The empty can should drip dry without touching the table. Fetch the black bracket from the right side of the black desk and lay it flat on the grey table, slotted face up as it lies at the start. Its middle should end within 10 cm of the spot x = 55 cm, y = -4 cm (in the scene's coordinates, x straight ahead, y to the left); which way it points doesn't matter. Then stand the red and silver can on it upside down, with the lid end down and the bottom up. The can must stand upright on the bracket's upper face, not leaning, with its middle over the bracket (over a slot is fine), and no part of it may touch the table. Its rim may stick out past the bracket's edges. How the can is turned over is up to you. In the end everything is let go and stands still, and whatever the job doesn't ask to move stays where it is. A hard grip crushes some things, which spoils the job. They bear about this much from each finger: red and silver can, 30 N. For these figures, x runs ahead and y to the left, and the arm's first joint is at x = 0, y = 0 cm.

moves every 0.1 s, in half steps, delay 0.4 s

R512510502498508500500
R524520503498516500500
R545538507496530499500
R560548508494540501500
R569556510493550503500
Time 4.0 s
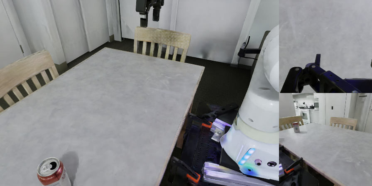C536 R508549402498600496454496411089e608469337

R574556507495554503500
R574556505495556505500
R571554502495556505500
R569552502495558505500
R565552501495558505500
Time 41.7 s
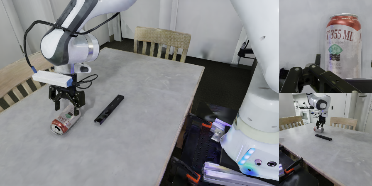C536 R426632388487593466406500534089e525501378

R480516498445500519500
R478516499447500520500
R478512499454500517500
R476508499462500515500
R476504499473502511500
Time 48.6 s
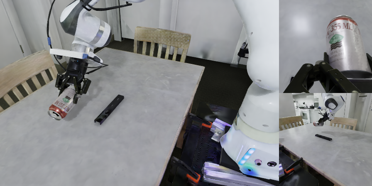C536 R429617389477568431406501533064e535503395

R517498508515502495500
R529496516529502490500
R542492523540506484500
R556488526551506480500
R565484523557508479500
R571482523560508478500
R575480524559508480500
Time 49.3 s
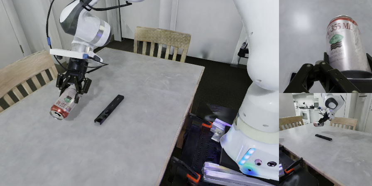C536 R430617391479572434405502532064e535502393

R576482526559508480500
R576482526559508481500
R574482525559508483500
R570482525557506483500
R571480523556506485500
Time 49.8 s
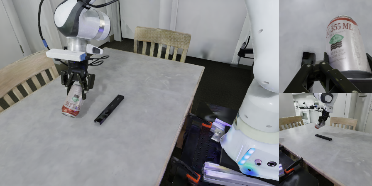C536 R438617396490591461406504534064e536492382

R567480522554506487500
R565480520554506487500
R566480518551504488500
R566480516551504488500
R569480514550504486500
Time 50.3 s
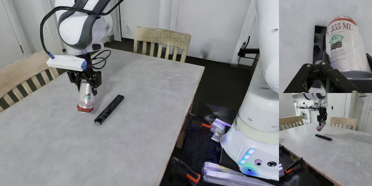C536 R448616403505600496407506537064e537484370

R571480513548504485500
R571480511548504483500
R562498505537502487500
R551514498526502491500
R540528496515500495500
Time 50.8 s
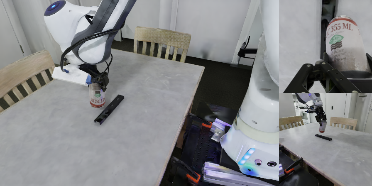C536 R457614409516594531408503540064e538481361

R531532496511500496500
R524532493
R518530490
R513528486
R511526486
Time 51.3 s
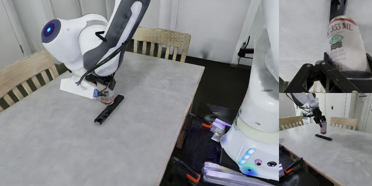C536 R465614412524583551409500542064e536481357

R509526486
R505528485
R503524484
R501520484
R499514485495498503500
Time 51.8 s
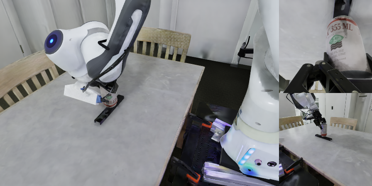C536 R467618413526581553410501543064e534483357

R498512487495498503500
R500510488495498503500
R502508490
R506506491
R506506491
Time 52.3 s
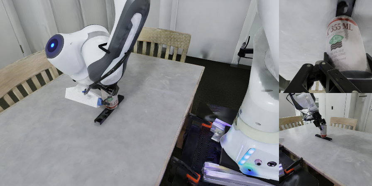C536 R467620413526581553410501543064e533484357

R508506491
R508506491
R506506491
R506506491
R506506491
